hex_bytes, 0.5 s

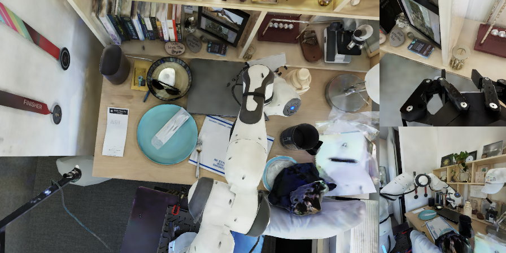R 262 1174 377, -20 71 67, 97 3 25, 57. Camera 1285, 0 100 9, 100 0 0

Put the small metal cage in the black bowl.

7FD87486E7E282B8545CC
